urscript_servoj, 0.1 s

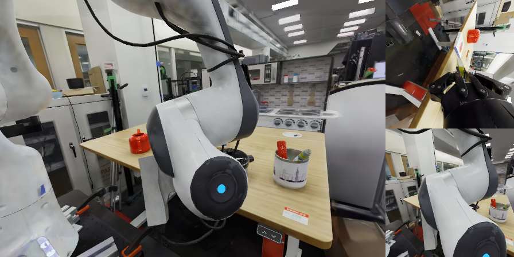R joints -53 15 -4 -153 70 112 -80, 321 -133 60, 58 68 -45, 29 34 89, 14. Camera -24 -431 331, 79 55 -28, 55 -83 -8
servoj([-0.9228, 0.2675, -0.0727, -2.6616, 1.2257, 1.9514, -1.4031])
rq_move(213)

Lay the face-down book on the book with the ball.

servoj([-0.8588, 0.0957, -0.0431, -2.7411, 1.2398, 1.9765, -1.2869])
rq_move(255)
